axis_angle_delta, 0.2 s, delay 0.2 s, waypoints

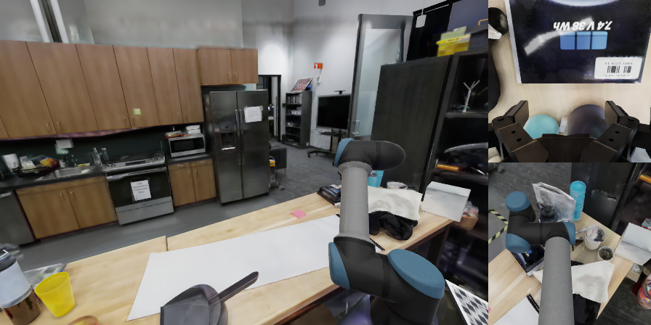R 831 146 114, 8 -9 -99, 75 66 1, 85. Camera -550 202 683, 84 44 -31, 44 -89 -6

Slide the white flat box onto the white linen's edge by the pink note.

position: 0.8 -0.9 -2.2; rotation: -0.88 -0.35 -0.32 0.6; gripper: 8.5
